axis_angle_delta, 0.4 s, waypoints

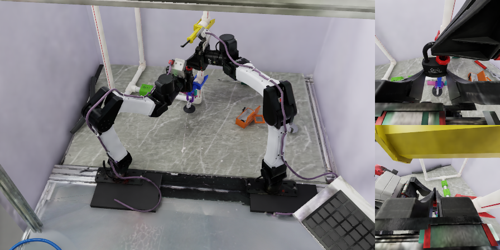R 373 63 329, 29 95 -12, 96 -29 -2, 8. L 373 68 254, 95 -32 5, -32 -95 3, 53. Camera -740 -45 1165, 67 7 -74, 9 -100 -1

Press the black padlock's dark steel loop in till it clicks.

right position: 0.0 0.1 -0.2; rotation: -0.29 0.95 0.11 0.9; gripper: 0.0
left position: 0.1 0.2 -0.5; rotation: 0.89 0.35 0.29 1.7; gripper: 1.1
